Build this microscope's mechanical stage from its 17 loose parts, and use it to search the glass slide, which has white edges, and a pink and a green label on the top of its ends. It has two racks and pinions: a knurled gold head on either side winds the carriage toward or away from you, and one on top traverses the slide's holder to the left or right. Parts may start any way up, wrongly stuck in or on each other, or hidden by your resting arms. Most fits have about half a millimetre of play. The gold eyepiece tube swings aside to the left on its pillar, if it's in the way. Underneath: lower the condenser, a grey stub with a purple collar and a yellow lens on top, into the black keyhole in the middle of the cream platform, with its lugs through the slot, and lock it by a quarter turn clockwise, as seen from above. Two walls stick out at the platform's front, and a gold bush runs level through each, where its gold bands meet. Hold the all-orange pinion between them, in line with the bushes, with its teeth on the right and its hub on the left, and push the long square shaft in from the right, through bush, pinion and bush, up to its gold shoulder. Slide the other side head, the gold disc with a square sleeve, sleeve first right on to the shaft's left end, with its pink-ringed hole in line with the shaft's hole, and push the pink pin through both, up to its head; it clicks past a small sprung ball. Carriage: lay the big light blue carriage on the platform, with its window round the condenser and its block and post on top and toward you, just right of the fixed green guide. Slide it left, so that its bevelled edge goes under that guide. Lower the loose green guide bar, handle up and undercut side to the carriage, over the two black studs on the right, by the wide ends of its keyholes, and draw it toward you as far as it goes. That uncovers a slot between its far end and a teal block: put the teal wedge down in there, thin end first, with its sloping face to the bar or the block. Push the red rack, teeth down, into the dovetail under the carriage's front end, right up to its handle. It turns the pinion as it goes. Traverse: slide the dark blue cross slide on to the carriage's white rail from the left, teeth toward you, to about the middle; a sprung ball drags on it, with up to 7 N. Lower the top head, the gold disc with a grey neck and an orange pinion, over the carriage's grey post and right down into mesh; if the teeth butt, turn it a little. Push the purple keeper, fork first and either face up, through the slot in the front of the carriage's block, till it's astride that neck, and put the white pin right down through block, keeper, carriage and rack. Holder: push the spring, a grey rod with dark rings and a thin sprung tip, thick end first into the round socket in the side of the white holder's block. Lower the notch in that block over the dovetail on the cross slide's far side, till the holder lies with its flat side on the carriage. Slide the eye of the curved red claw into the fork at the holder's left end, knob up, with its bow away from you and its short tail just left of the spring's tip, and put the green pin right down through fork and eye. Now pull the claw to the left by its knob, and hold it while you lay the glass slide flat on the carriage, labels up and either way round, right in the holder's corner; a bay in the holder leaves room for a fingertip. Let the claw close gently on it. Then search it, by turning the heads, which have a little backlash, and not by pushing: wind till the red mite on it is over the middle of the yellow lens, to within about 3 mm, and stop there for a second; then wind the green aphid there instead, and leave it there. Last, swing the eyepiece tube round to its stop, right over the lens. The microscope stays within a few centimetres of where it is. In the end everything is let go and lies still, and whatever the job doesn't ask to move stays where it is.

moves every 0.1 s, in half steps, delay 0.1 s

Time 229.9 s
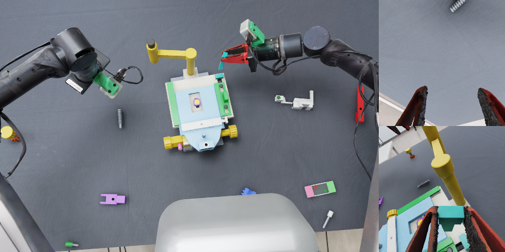C576 R523709350408539502517535592022 L436707334487598517440506420051

R493500483535460488490
R497502486531466490490
R497500488526470494490
R501500490520476495490
